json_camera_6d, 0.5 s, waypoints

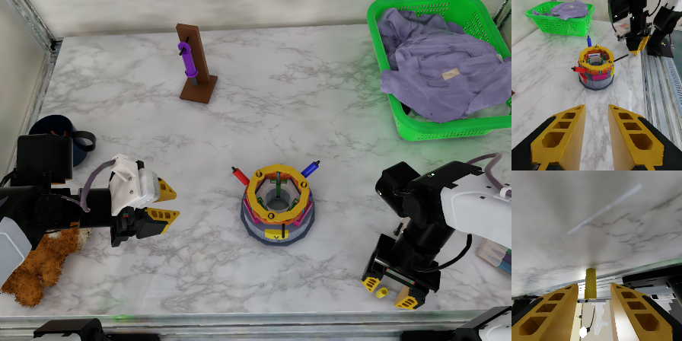R 222 211 631, -20 79 58, 87 42 -27, 39. L -132 56 587, 86 2 51, 25 86 -45, 26. Camera 696, -5 -45 -89
{"right": {"position": [0.222, 0.211, 0.631], "rotation": [0.457, -0.447, 0.769, 0.867, 0.419, -0.271], "gripper": 0.039}, "left": {"position": [-0.132, 0.056, 0.587], "rotation": [0.445, -0.518, -0.731, 0.251, 0.855, -0.454], "gripper": 0.026}}

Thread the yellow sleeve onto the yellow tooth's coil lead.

{"right": {"position": [0.220, 0.209, 0.632], "rotation": [0.462, -0.446, 0.767, 0.861, 0.433, -0.267], "gripper": 0.035}, "left": {"position": [-0.132, 0.056, 0.587], "rotation": [0.442, -0.522, -0.729, 0.256, 0.853, -0.455], "gripper": 0.027}}
